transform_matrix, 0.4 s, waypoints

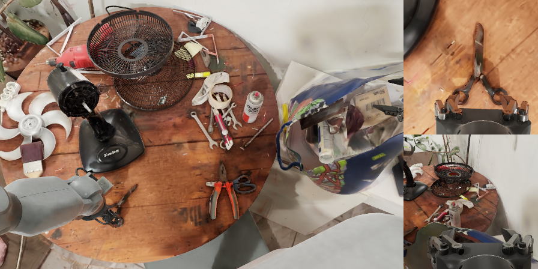R 305 -568 363, 72 39 -58, 49 -87 3, 89. L 382 243 10, 0 0 -100, -89 -46 0, 77. Camera 135 22 1075, 34 -15 -93, -41 -91 0
right matrix: 0.494 0.489 0.719 0.305 0.300 -0.872 0.387 -0.568 0.816 0.025 -0.577 0.363; gripper: 0.089
left matrix: 0.460 -0.888 0.003 0.382 -0.888 -0.460 0.001 0.243 0.000 -0.003 -1.000 0.010; gripper: 0.077

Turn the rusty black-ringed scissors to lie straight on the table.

left matrix: 0.460 -0.888 0.004 0.381 -0.888 -0.460 -0.008 0.247 0.009 0.000 -1.000 0.012; gripper: 0.000
